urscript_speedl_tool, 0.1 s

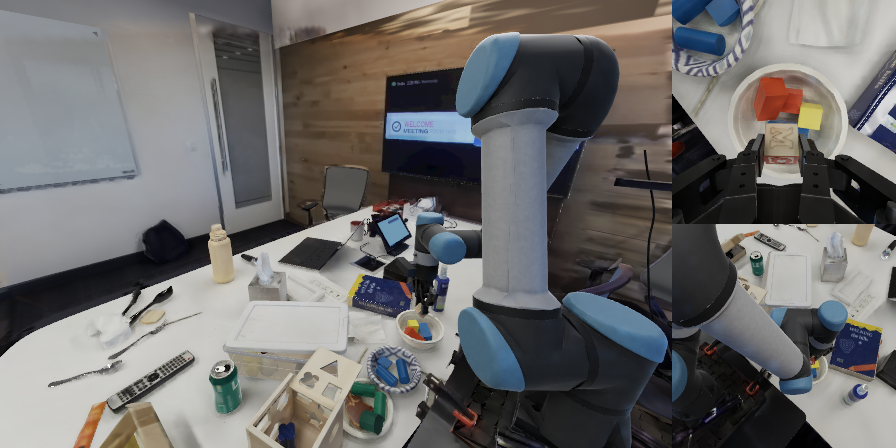R 281 549 715, 2 100 -9, -18 9 98, 28. Camera 684, 0 36 93, 100 -1 0

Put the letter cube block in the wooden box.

speedl(in_tool([0.000, 0.000, 0.000, 0.00, 0.00, 0.00]), a=5)
rq_move(255)
